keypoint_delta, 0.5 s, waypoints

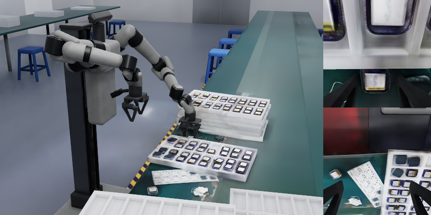R -108 589 1518, 0 100 -1, 35 1 94, 89. L 144 808 1790, 1 100 0, -92 0 39, 51. Camera 828, 0 34 94, 100 0 0

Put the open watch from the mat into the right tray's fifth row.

R500500500 L502500499518500492481500509
